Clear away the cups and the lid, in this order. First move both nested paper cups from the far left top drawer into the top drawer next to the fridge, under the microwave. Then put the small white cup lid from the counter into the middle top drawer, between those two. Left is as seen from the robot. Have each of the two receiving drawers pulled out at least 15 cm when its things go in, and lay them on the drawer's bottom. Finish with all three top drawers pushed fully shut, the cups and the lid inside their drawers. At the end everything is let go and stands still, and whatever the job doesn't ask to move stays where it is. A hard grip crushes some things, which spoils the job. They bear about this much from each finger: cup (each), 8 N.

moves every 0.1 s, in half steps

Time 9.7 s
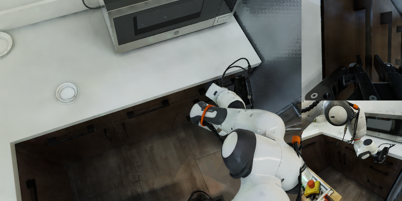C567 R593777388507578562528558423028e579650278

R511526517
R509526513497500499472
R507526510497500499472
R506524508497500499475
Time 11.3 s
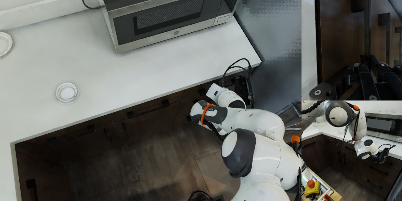C567 R594778388507579561527557423014e579651279

R547512375491498496490
R551512362489498497490
R554512358489498497490
R553512356489498497490
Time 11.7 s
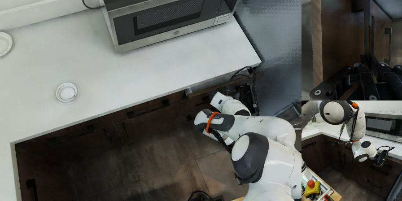C567 R598778377508580560528556422014e583647274

R554512358489500497490
R553512361489500497490
R551512362489500497490
R550512365489498497490
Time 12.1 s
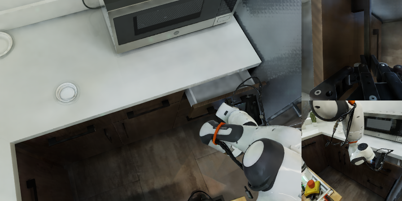C567 R603778361509582557529553420014e588642267

R550512365489498497490
R550512365489500497490
R549512366489500497490
R547512371489500497490
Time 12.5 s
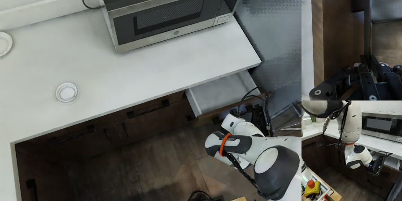C567 R608778348510583555529550419014e592638261

R546512378490500498490
R537512403492500498514
R527512427495500498514
R520512449495500498514
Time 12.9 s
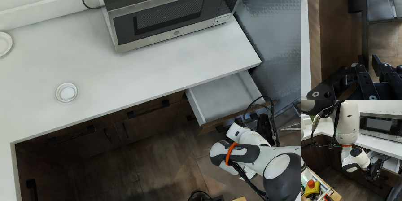C567 R612779338511585552529548417025e595636257

R510506468497498499506
R502502478
R502502478
R500502479
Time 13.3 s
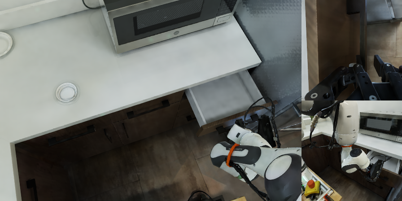C567 R613779337511585552530547417028e595636256

R501502481
R499502485
R498502488
R495502491
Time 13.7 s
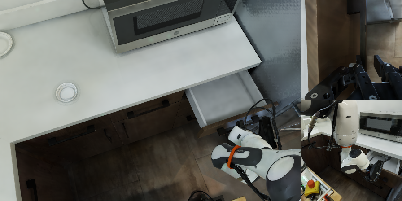C567 R614779335511585552530547417028e596636255

R492480481
R490460469
R484434461
R478412459
R472396469
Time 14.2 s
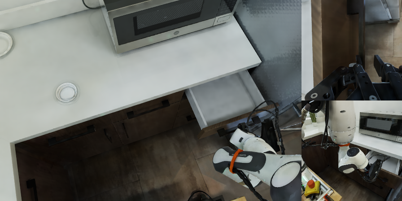C567 R614774330511585552530547417028e595631250

R465388480
R459384495
R455386501
R450392508
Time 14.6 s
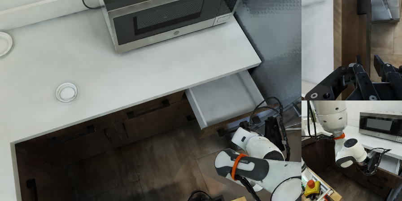C567 R611762329511585552531547418028e589621243

R447398515497500504500
R438412528496500505500
R437422538494500506500
R438438546496500505500
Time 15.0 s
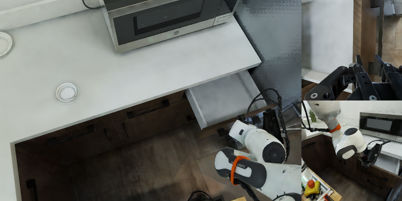C567 R604750332508586551532546417028e581613236

R442450549497500506500
R452460550
R469468544
R475470543
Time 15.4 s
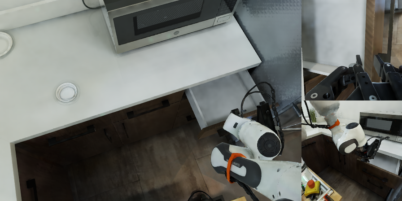C567 R596747336505587549532545417028e577611234

R477470542502504504500
R476470544
R474468545502502504500
R478468543
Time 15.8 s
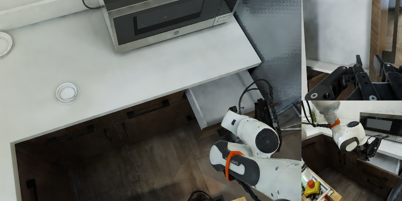C567 R594746338504588548532545416028e576611235

R480470543501502502500
R480472540
R482472539
R485472535
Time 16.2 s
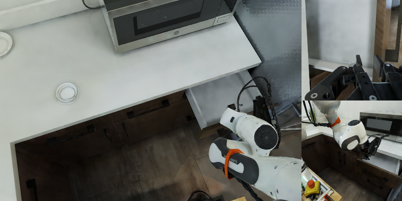C567 R592745340503588548533544416028e576611235

R486474533
R487476532
R489476531
R489476531
R489476531
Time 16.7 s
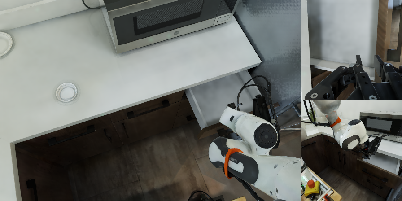C567 R592744341503588548532545416028e576611235

R489478526
R491484518
R497492506
hold
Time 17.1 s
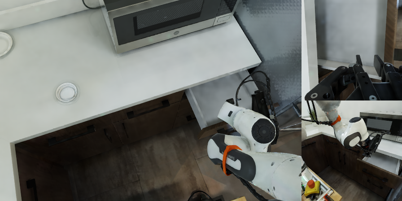C567 R590741344504587549531545416028e574610235

R503502496
R503504496
R503504496
R501504497
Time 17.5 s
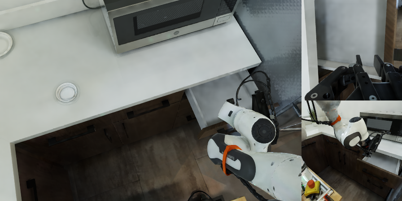C567 R590741344504587549531545416028e574610235

R501504497
R501504497
R501504497
R501504497
R501504497
R499502498
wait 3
R496500502501498502500e508502498
R490502503e507502501
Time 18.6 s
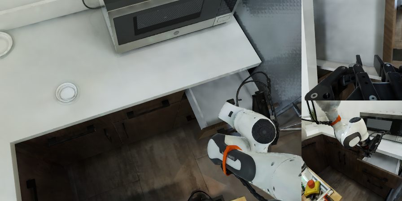C567 R591742344504588548530545416028e574610235

R480504509500498504500e505504504
R465508512501500506500e504506512
R449512518499498507500e500506518
R435514523500500509500e498508526
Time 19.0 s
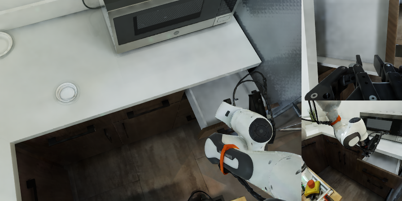C567 R586743344502588548531545416028e574610237

R427518525499502512500e494510531
R418518530499502512500e492510536
R410520532500502513500e489512540
R401522532501504515500e486514546
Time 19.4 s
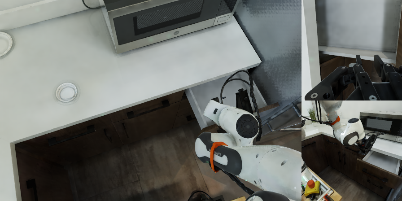C567 R574746347497589546531544416028e571611241

R393524534499504516500e482516551
R385528531499504516500e476518553
R379532528499504514500e471518556
R373534525499504514500e463520558
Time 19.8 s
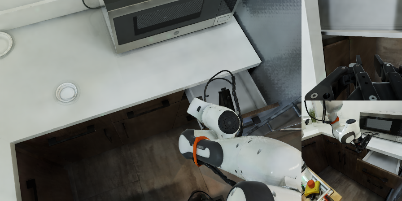C567 R558750349492589544528544415028e567612247

R368536520496504514500e458522558
R365538515496504514500e451522558
R362538510495504512500e444524557
R360540504495504512500e436524554
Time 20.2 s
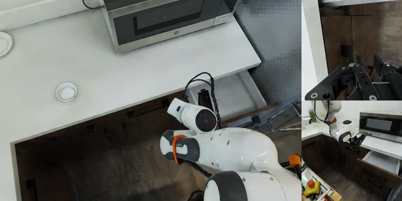C567 R535756348487591540527542413028e557615255

R357540499496504509500e427524550
R357540494496504509500e421526547
R358538489497504506500e412526540
R360538484497504506500e409526533
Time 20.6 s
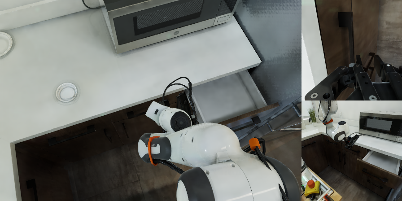C567 R516761345484591537526541412028e547617259

R363536480498504505500e402526525
R365532476e397524516
R369530475502502504500e392524505
R369526470e392524496
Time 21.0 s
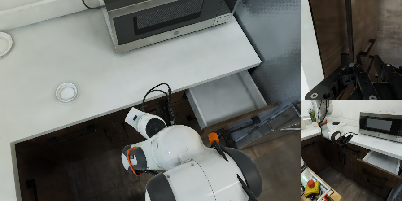C567 R493765339482592536526540412028e530619260

R371522466504500503500e393524486
R373518465504498503500e395522477
R374512463506498503500e398522470
R378508463507498505500e402522461
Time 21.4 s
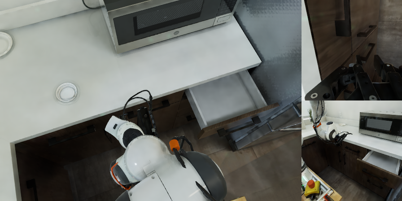C567 R474767331481591537527541413028e516621255

R382504461509498504500e406522455
R384500460510496506500e412520449
R388496460510496506500e418520444
R391492461511498508500e423520441
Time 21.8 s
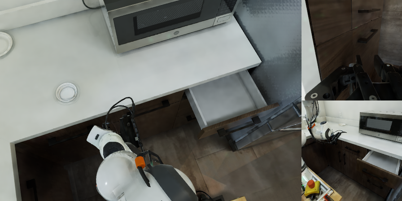C567 R457765323478589540529545416028e504622247

R396488462511498508500e430518437
R401486462511498508500e437518436
R405482462511498508500e443516435
R411482464512498510500e448516437
